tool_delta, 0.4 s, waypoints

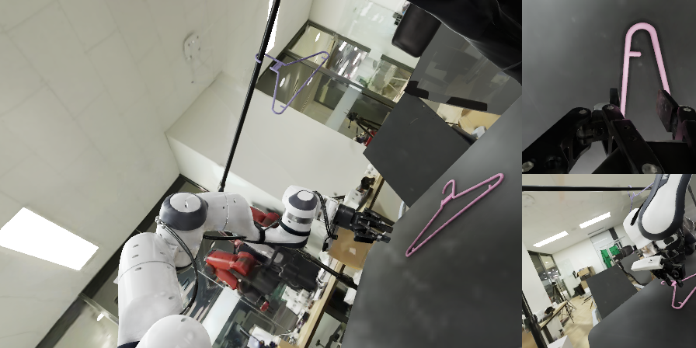R 323 270 958, 9 98 -19, 88 0 47, 40. Camera 365, 28 -17 94, 52 85 0

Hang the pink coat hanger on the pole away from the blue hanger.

R500498572500500500499
